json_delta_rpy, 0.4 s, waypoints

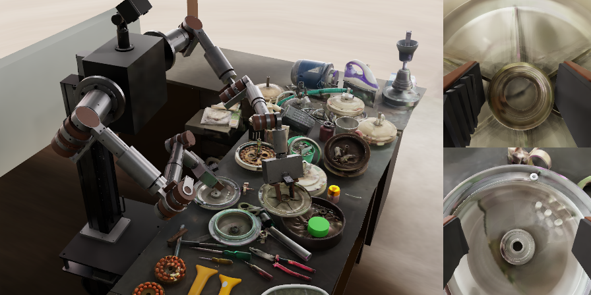R 317 -23 87, 44 44 -78, 71 -70 0, 72. L 610 -69 134, 26 -38 -89, -77 -64 4, 44. Camera 872 -1471 1313, -28 77 -56, 94 34 0

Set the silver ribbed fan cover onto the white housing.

{"right": {"position": {"x": 0.0, "y": 0.0, "z": -0.1}}, "left": {"position": {"x": -0.5, "y": -2.7, "z": 2.5}, "rotation": {"roll": -1.0, "pitch": 0.4, "yaw": 0.7}, "grip": 0.36}}
